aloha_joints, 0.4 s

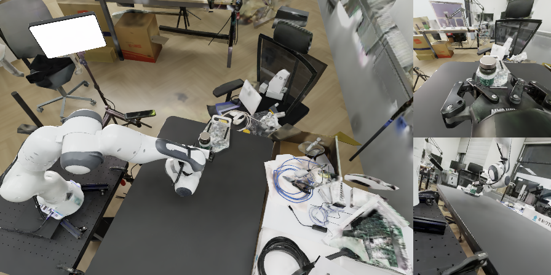R joints 12 43 10 -103 91 123 37, 576 421 120, 0 94 -34, 100 0 -2, 83. Camera 770 -262 1188, -14 56 -81, 97 24 -1
[0.215, 0.758, 0.168, -1.792, 1.585, 2.146, 0.639, 0.99]

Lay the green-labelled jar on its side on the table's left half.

[0.274, 0.841, 0.192, -1.708, 1.626, 2.204, 0.621, 0.99]
